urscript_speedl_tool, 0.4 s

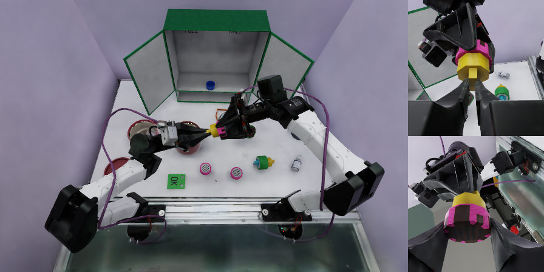R 54 518 316, -94 33 -10, 34 92 -22, 52. L 5 530 312, 94 -33 12, 20 24 -95, 9. Camera 850, 0 87 49, 100 0 0

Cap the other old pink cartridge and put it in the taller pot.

speedl(in_tool([0.000, 0.000, 0.000, 0.00, -0.01, 0.00]), a=5) # right
rq_move(0) # right
speedl(in_tool([-0.001, 0.000, -0.019, 0.00, 0.00, 0.00]), a=5) # left
rq_move(255) # left
